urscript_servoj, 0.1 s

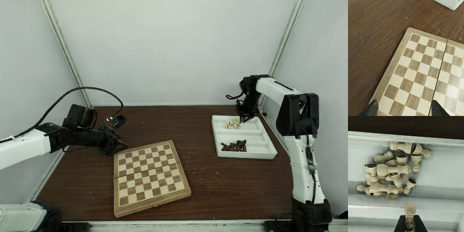R joints 5 136 126 -75 0 4, 483 -357 84, 10 0 -99, 1 -100 0, 12. L joints -23 65 44 -25 22 20, 268 216 162, 44 -60 -67, -80 -61 2, 60. Camera -177 6 656, 78 0 -63, -1 -100 -1
servoj([0.0880, 2.3657, 2.2059, -1.3060, -0.0031, 0.0741]) # right
rq_move(223) # right
servoj([-0.4071, 1.1369, 0.7662, -0.4356, 0.3767, 0.3557]) # left
rq_move(91) # left

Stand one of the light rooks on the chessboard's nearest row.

servoj([0.1735, 2.1864, 2.0368, -1.2525, 0.0123, 0.1831]) # right
rq_move(255) # right
rq_move(92) # left
